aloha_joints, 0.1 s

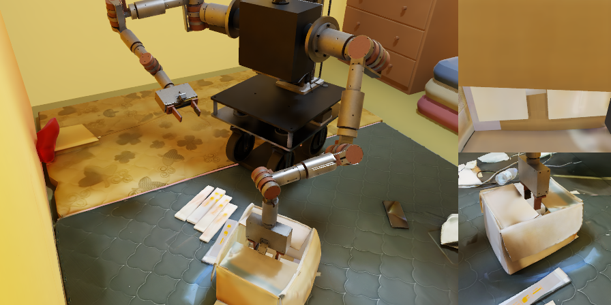R joints -8 53 -12 -101 26 3 56, 441 -51 488, 23 92 -32, 97 -25 0, 72. L joints -121 -69 121 -64 -35 85 -40, 565 439 182, -3 -1 -100, 20 -98 0, 72. Camera 1320 938 1210, -62 -55 -56, -66 75 0
[-2.111, -1.212, 2.118, -1.113, -0.605, 1.480, -0.699, 1.00, -0.135, 0.933, -0.214, -1.759, 0.448, 0.049, 0.974, 1.00]

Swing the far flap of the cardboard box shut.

[-2.149, -1.227, 2.117, -1.041, -0.604, 1.452, -0.691, 1.00, -0.135, 0.933, -0.214, -1.759, 0.448, 0.049, 0.974, 1.00]
